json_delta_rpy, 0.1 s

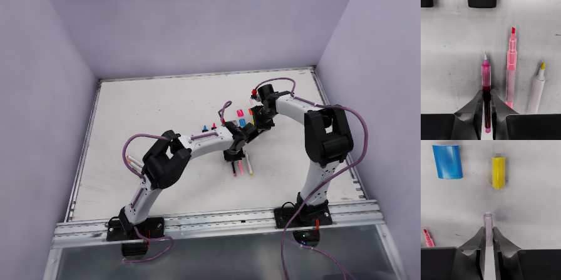R 365 -196 33, 25 17 -95, 13 -98 -14, 10. L 248 -73 18, 31 -1 -95, 8 -100 3, 9. Camera -137 27 889, 48 -2 -87, -7 -100 -2

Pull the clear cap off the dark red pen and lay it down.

{"right": {"position": {"x": 0.7, "y": -0.6, "z": -2.9}, "rotation": {"roll": 0.2, "pitch": -0.1, "yaw": -0.1}, "grip": 0.00}, "left": {"position": {"x": 0.0, "y": 0.0, "z": -0.6}, "grip": 0.00}}
